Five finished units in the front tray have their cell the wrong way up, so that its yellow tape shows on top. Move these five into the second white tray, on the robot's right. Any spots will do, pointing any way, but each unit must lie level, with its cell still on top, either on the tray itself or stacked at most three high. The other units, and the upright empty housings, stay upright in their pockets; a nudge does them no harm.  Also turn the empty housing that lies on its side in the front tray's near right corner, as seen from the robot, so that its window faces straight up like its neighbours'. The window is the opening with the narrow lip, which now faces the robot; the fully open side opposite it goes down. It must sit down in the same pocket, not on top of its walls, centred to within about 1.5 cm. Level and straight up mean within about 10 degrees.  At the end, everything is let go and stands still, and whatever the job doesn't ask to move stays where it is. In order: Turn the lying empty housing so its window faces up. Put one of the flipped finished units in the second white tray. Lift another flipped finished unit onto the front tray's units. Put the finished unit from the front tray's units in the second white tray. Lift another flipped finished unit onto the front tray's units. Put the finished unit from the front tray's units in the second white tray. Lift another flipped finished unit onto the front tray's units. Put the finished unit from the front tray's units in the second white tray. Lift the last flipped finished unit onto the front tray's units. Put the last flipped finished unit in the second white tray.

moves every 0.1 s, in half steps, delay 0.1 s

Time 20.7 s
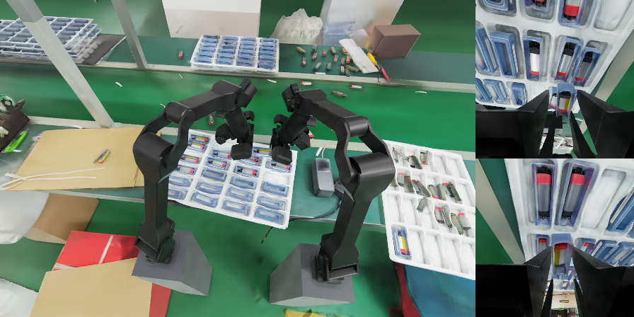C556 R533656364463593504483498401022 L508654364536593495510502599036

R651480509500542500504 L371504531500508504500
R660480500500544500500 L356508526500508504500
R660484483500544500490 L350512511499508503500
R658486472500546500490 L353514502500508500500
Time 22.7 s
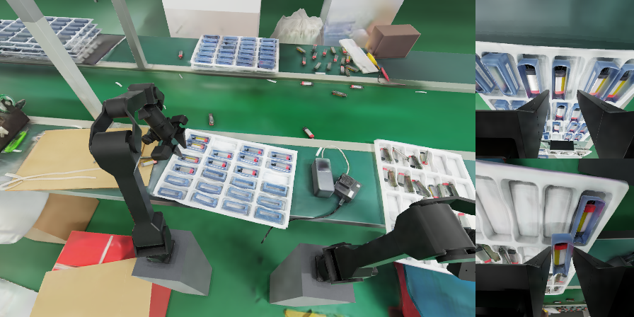C556 R634660287504593536402498518022 L451662365537592490521503598036

R499510464502514499504
R499504485
R498500501500500500490
hold
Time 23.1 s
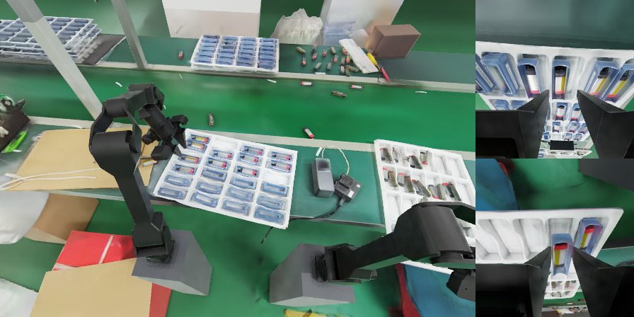C556 R634661283507593537403498524022 L451662365537592490521503598036

hold
R500500500500500500504
hold
R500504500500500500490 L500504500
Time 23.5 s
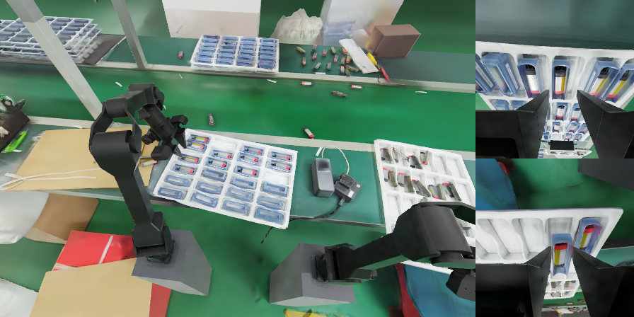C556 R634661283507593537403498524022 L451662365537592490521503598036

R500508500 L499510498
R500518500 L499518498
R500524500500500500504 L499524496
R500524500 L499524498
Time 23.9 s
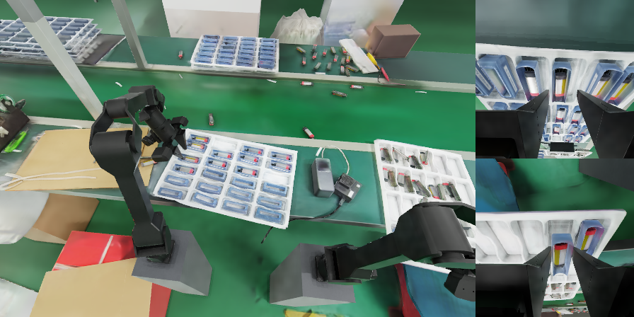C556 R634664283507593537403498524022 L451664365537593490521502598036

R502520499500502500490 L499520498
R500518500 L500516500
R500518500500500500504 L500516500
R500514500 L500512500
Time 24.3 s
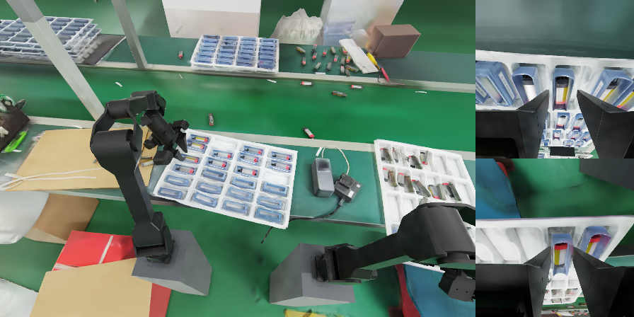C556 R634668283507593537403498524022 L450669364537593490521502598036

R500508500500500500490 L500508500
R499504498500500500514 L500504500500500500479
R499502498500500500512 L500502500500500500479
R500502500500500500509 L501502497500500500489
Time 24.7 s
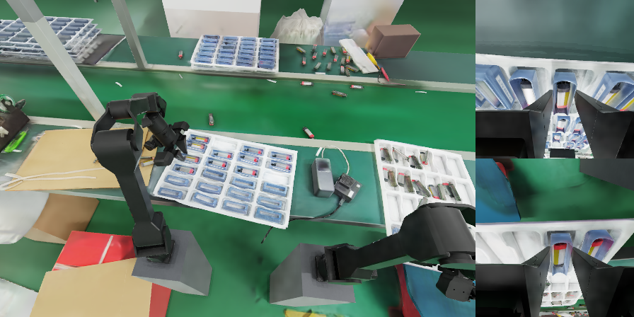C556 R634669283507593537403498524038 L450670364537593490521502598024

L500500500500500500491
L500500500500500500491
L500500500500500500491
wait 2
R500488500 L500490500
R500476500 L500482500
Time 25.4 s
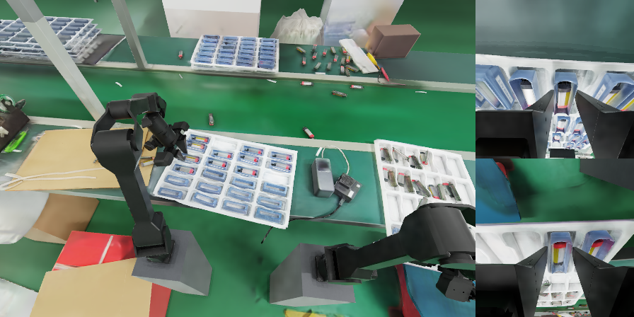C556 R634669283508593537403498524032 L450670364537593490521502598024

R501456508500496500500 L500460504
R500444517500494500500 L501442502
R497448550500482500500 L514444508
R495460577500470500500 L528456511501498502490
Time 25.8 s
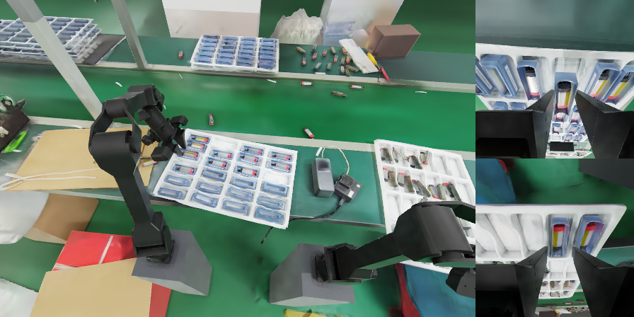C556 R634659287505593537402498519032 L451660365536593490522502598024

R486466606500460500512 L566472516500496504490
R477470622500454500512 L596482524501492504490
R461474628500452500505 L627490519501492504490
R451474625500452500500 L638494514501492504490
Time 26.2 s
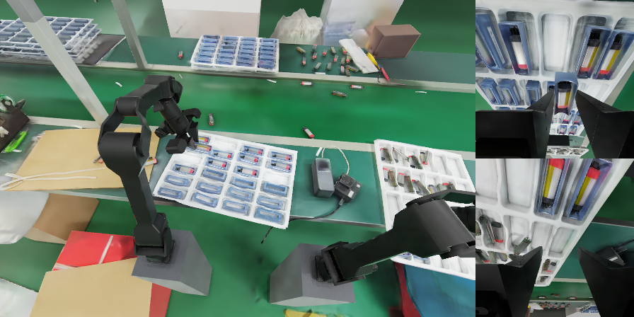C556 R630653311494593537401498487045 L468656369534594492518502598023

R437478622500452500500 L647496500501490502490
R429480619500452500500 L650498491501490497490
R412486612500452500500 L645502477500490496490
R403488607500452500500 L643504470500492496490
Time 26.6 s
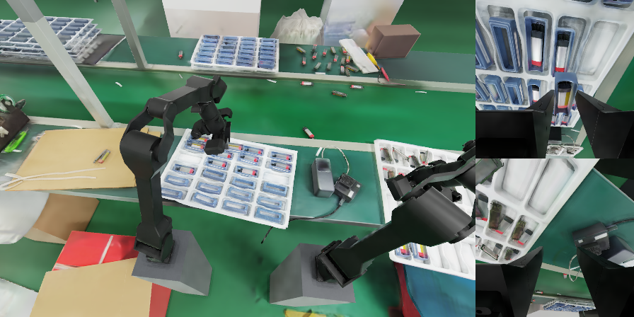C556 R616649334482593533411498455044 L498656367534594494512502599023

R391490597500452500500 L606504471499494496490
R383492591500452500500 L574504474499496496490
R373496578499452498500 L534502489
R364498570500452500500 L512500498
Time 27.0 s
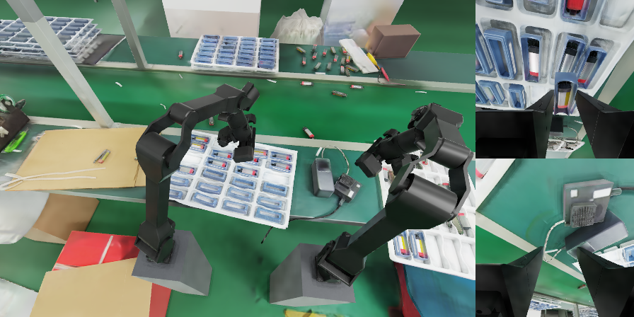C556 R593648353472593525431498428044 L515657362536593495509502600023

R356502554500452500500
R350504546500452500500
R344508529500452500500
R340510517500452500500
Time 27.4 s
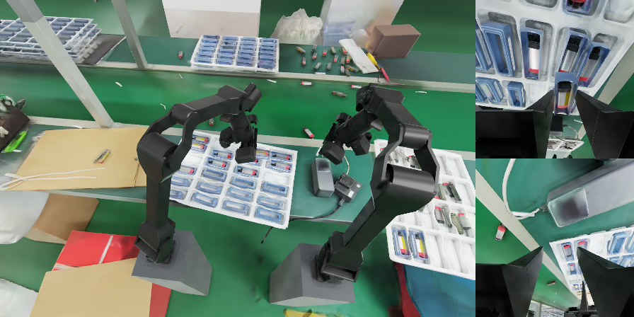C556 R563649362465593514459498409044 L515657362536593495508502600023

R347514502500454500500
R356514492500456500500
R396510490500470500500
R433508491500480500500
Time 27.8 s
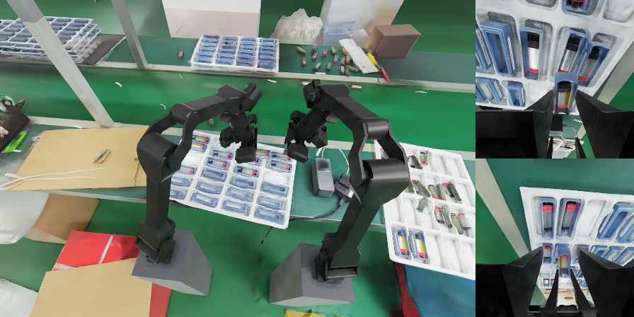C556 R534652361463593503487498401044 L515657362536593495508502600023

R473504497500492500500
R491502499
hold
hold
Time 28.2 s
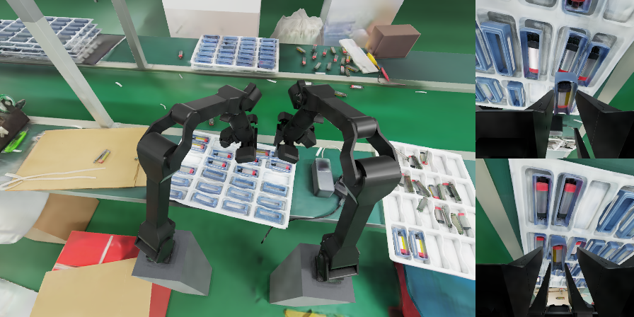C556 R531652361463593501490497401044 L515657362536593495508502600023

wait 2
R496502500
R493504503
R484512504
R478518504499498498500
R476522505
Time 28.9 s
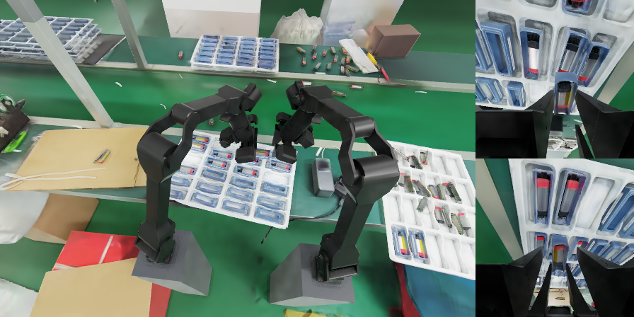C556 R529654362463593501491498400044 L515657362536593495508502600023

R474522505500496500500
R481516505
R488512502
R496504500500500500471
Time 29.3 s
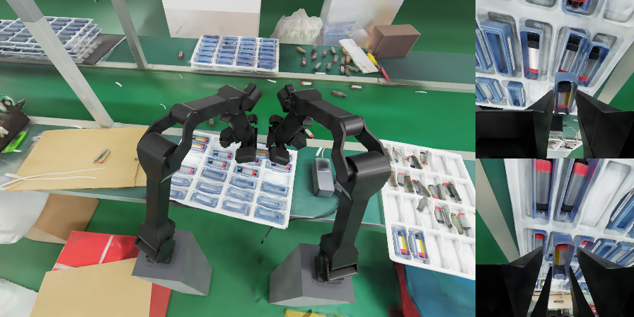C556 R525658362463593500493498400044 L515657362536593495508502600023

R500502500500500500471
R499502498500500500484
R498500501500500500493
R500500500500500500493
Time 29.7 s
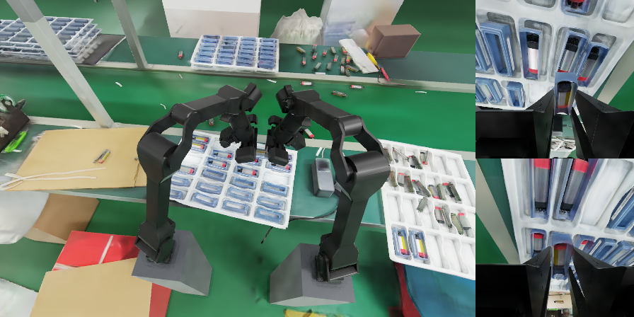C556 R525658362463593500492497400023 L515657362535593496508502600023

R500500500500500500493
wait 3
L500500500500500500514
L500498500500500500514
L500496500500500500511
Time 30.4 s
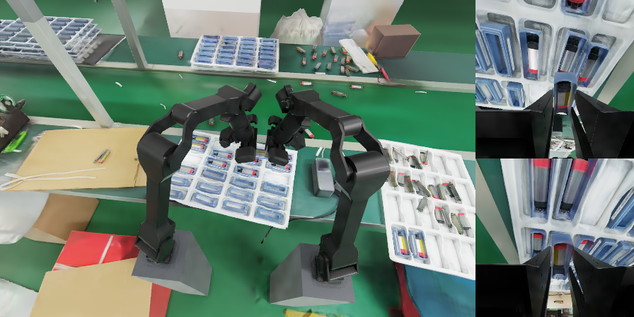C556 R525658362463593500492497400023 L515657362536593495508502600032

L498496501
R517496506500504500490 L481486507
R535494513500510500490 L468478512
R581486521500522500490 L437484530503506501500
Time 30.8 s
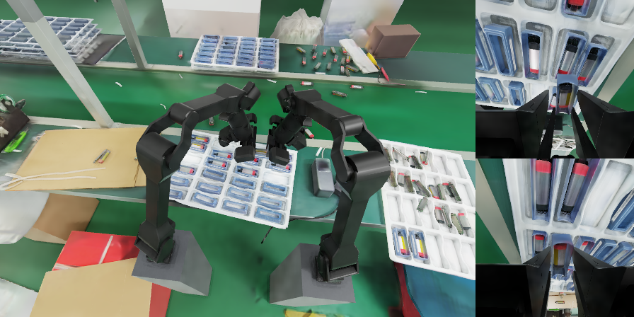C556 R527658363463593501490497401023 L513656363536593495508502600036

R615482527500532500490 L412496546501512504500
R644480520500540500490 L384506554501516504500
R652480511502540499490 L368512552501518504500
R657484497502542499490 L361518539498518501500
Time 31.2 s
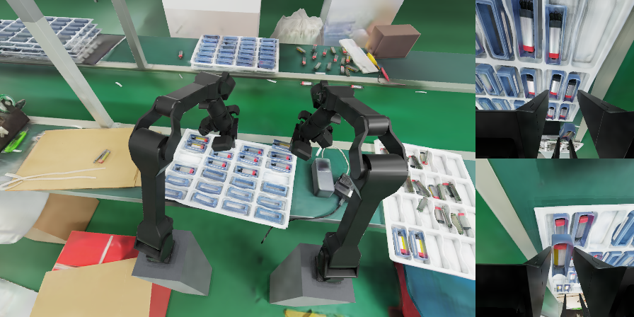C556 R554654367465593511464497407023 L490655373534594492518502598036

R655486487500542500490 L361520533499518498500
R652488473498542501490 L386526521499516496500
R647490464500542500490 L411530512499512496500
R642492451502542499490 L453524505499506498500
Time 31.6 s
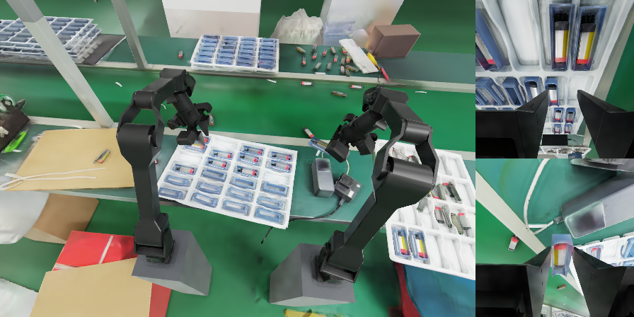C556 R585651363470593520438497421023 L467660377535593487528502596036

R637496438500544500490 L479520501
R629500428500542500490 L496512500
R624502419501542502490 L499506498
R615504408500542500490
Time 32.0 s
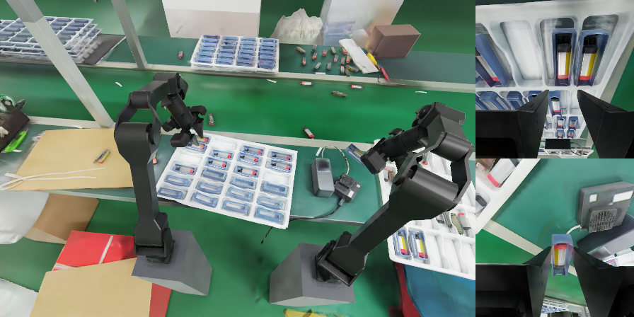C556 R609651351476593528420498440023 L464662377535593487529502596036

R608506402500542500490
R594510392500542500490
R588512388500542500490
R576516379500544500490
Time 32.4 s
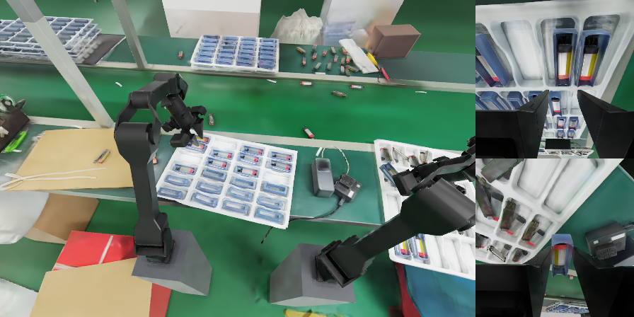C556 R631653327487593534405497470023 L464662377535593487529503596036

R567518377500544500490
R552522371500542500490
R545522370500542500490
R531524371500542500490
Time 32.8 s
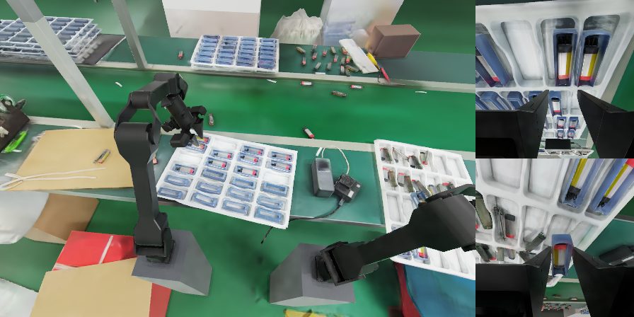C556 R642656305496593536400497496023 L464662377535593487529503596036

R523526374500540500490
R511522404502530499490
R504516430500522500490
R501508468500510500490
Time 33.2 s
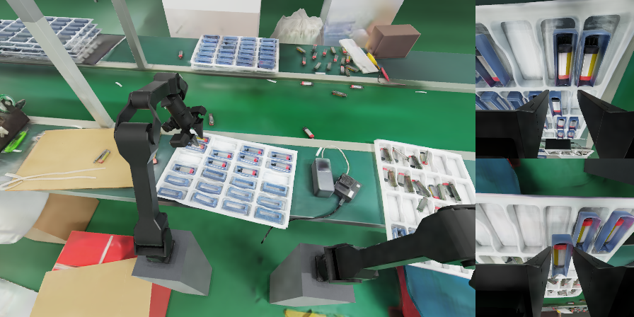C556 R645661282506593537403497522023 L464662377535593487529503596036

R500502487
hold
hold
hold
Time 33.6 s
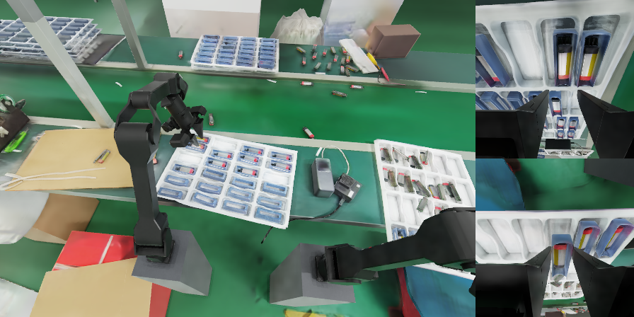C556 R645661280507593536403498524023 L464662377535593487529503596036

hold
R500504500 L500506500
R500510500500502500490 L500508500
R500518500 L499514498500498500500
R502524499500504500490 L499520496500496500500
R500524500 L499520498
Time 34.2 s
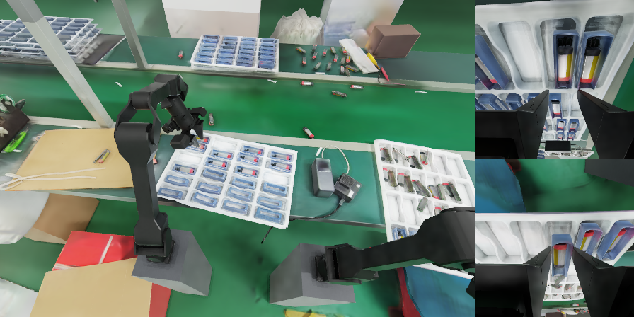C556 R645664280507593536403498524023 L464665377535593487528503596036

R500522500 L500516500
R500518500 L500514500
R500518500 L500516500
R500514500 L499512498
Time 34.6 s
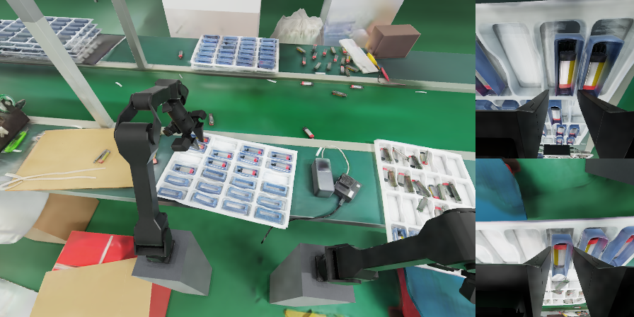C556 R645668280508593536403498525023 L464668377535593488528502596036

R502510499 L500508500
R502504499500500500514
R500502500500500500512
R500502500500500500509
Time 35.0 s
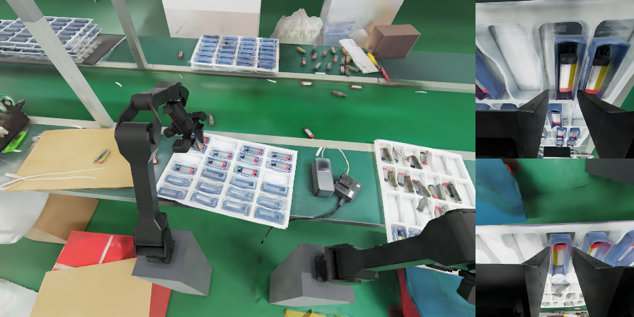C556 R645669280507593536403498525031 L464669377535593488528502596036

hold
hold
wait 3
R502486499 L492500501
R500476500 L482500503
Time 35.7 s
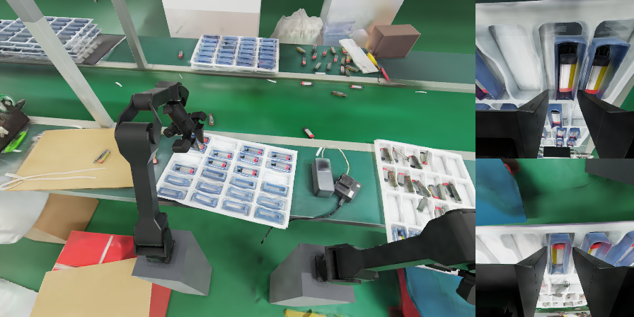C556 R645669280508593536403498525032 L464669377535593488527502596036

R499456509500496500500 L463502510
R498444518500494500500 L452504514
R496448553502482499500 L457504510
R493462584500472500500 L471502507
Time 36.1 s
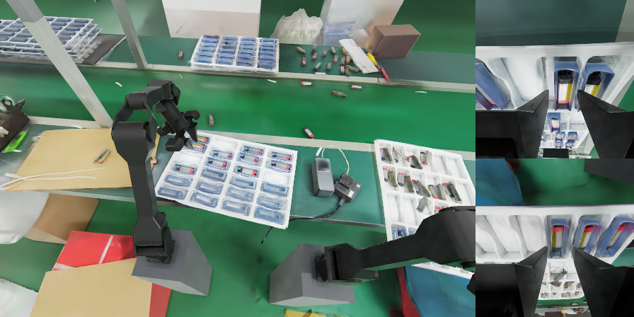C556 R645660284505593537402497520032 L455670379536593489527502596036

R482468616500462500512 L488500502500498500478
R470470631500458500512 L496500501500498500478
R456474632500456500505 L499502498500500500489
R446476629500456500500 L501500497500500500491
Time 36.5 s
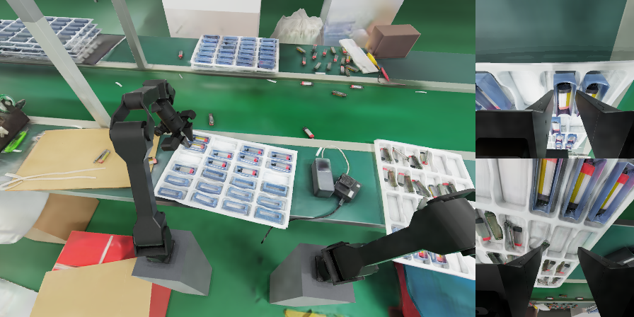C556 R641654306496593537400498495046 L454670379536593488526502596024

R434480625500456500500 L502492499500500500491
R424480622500456500500 L500480500500500500491
R411484615500454500500 L498460501
R404486609500454500500 L499444498
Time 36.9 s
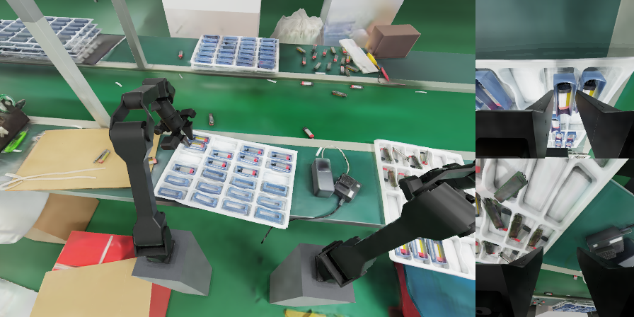C556 R625650334484593533408498461044 L454666380536593488527502596024

R392488600500456500500 L517446500
R385490592500456500500 L532456501501498502490
R374494579500454500500 L574472498500494504490
R371496572500456500500 L606484497500492504490
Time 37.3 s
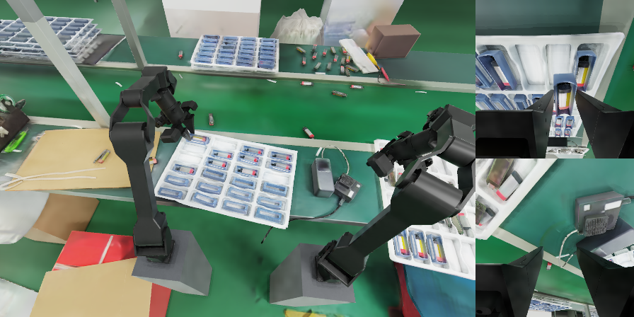C556 R603648353474593526425498434044 L460657379534593489525502597023

R362500560500456500500 L633492484501490504490
R358502549500456500500 L639494478501488502490
R353504534500456500500 L640498464500486500490
R352506526500456500500 L641500455502488499490
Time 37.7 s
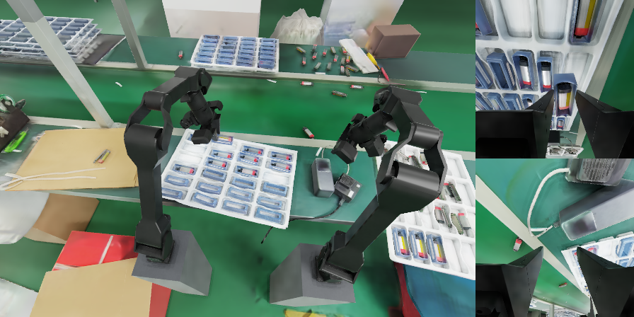C556 R578648362468593518446498416044 L485656376533594491518503598023

R348510510500456500500 L633504446501490497490
R344510501500454500500 L623506441500488496490
R356512488500458500500 L587506452499490496490
R371514480500462500500 L555504464499494496490
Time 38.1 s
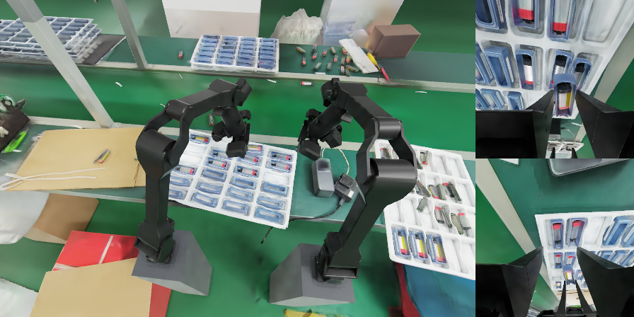C556 R544651363463593506478497402044 L513657364535594495509502600023

R415510483500476500500 L522500485
R448506487500486500500 L507500495
R481502494
R493502498
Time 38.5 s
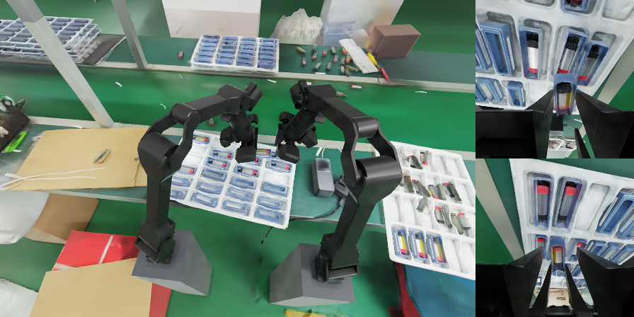C556 R531652361463593501490497401044 L515657362536593495509502600023

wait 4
R496502501
R494504502
R487510505500496500500
R479514508502494499500
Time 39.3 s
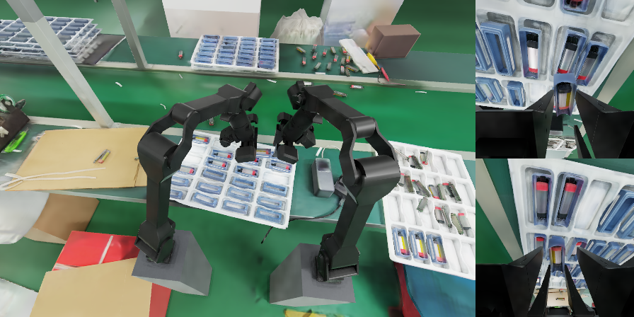C556 R530653361463593501490497400044 L515657362536593495509502600023

R476518509500494500500
R476516511
R484512508500496500500
R489506504
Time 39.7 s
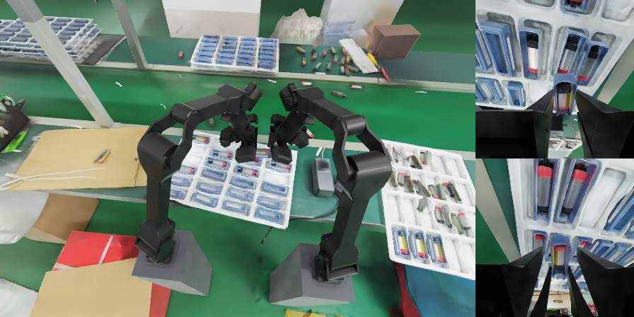C556 R526657363463593500494497400044 L515657362536593495509502600023

R494504502500498500471
R498502501500500500471
R500500500500500500484
R500500500500500500493
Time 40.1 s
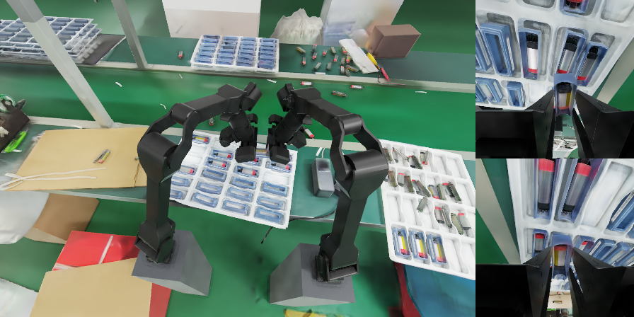C556 R525657363463593499494497400023 L515657363536593495508502600023

R501500502503500501493
R501500502501500502493
hold
hold
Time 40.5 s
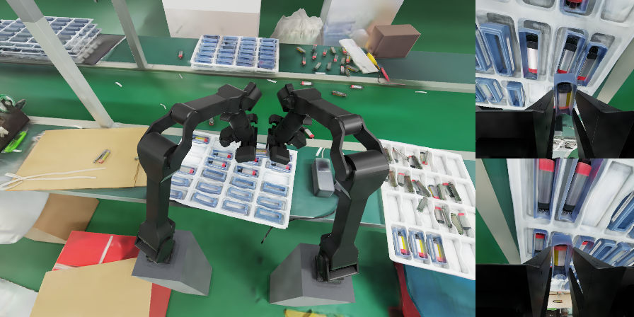C556 R525657363463593499495497400023 L515657363536593495508502600023

hold
hold
L500502500500500500514
L502500499500500500514
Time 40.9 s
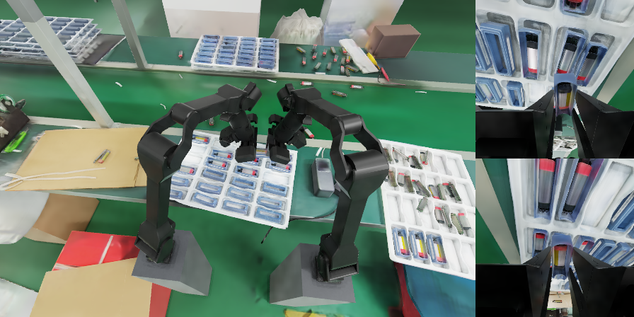C556 R525657363463593499495497400023 L515657363536593496508502600025

L500496500500500500511
L496496501
R515496505500504500490 L484488508
R532494511500510500490 L470478516
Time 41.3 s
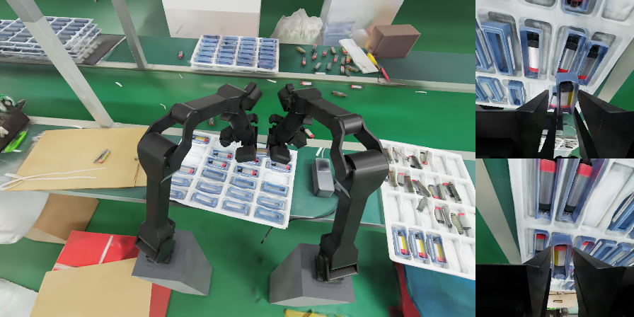C556 R526657363463593500494497400023 L514656363536593495509502600037

R575488523499522498490 L445484540501504502500
R607482530502530499490 L424494560501506504500
R636482528502536499490 L397504573501508504500
R645480522500538500490 L383510576501508504500
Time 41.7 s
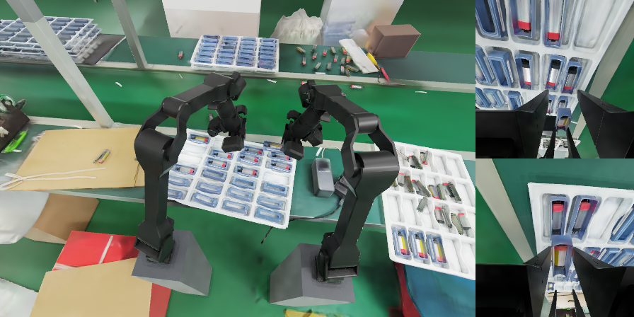C556 R546655369464593507475498403022 L500654373534594494512502599037

R649482510500538500490 L369514571499508503500
R651484499500540500490 L366516563498510501500
R648490485500540500490 L366518548499508498500
R647488477500540500490 L367522539500508496500
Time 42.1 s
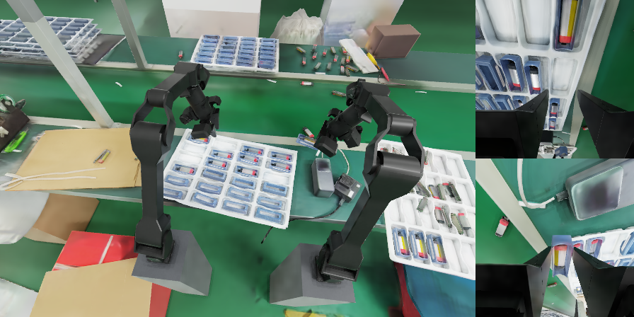C556 R576652369467593517449497414022 L473657385534594491518503598037

R644492463500538500490 L398526523499506496500
R643494455500540500490 L427528515
R636498442500540500490 L468522506
R632498436502540499490 L486516503
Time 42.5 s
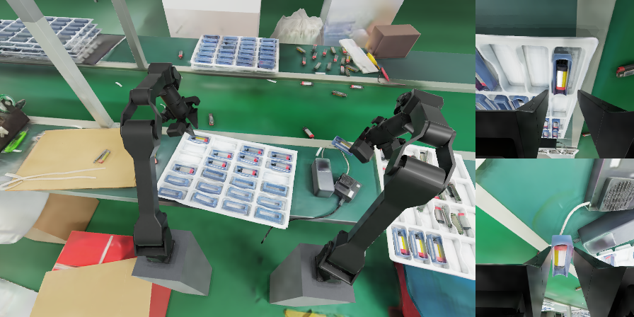C556 R601651361472593524430497429022 L458661388536593489521503598037

R624502421500540500490 L498508501
R620502414500540500490
R611508403500538500490
R604508397500538500490
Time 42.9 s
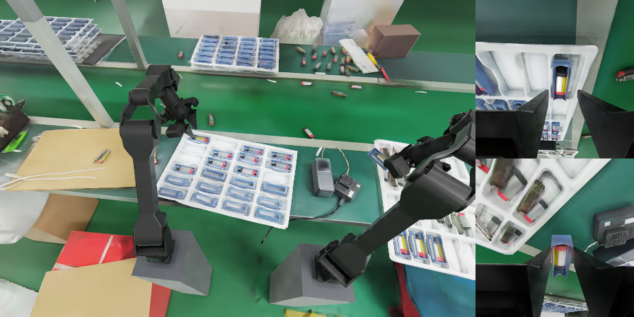C556 R629651343481593532411497454022 L457662389536593489521503598037

R595512389500540500490
R587510384500540500490
R575516376500540500490
R567518372500540500490
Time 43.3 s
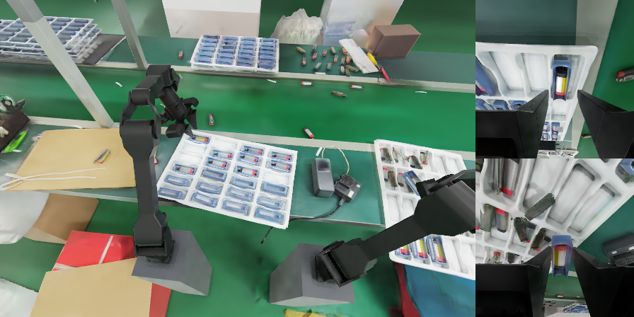C556 R646654319490593536402497481022 L457663389536593489521503598037

R554524366500540500490
R547520365502538499490
R535524365500538500490
R525524369500538500490
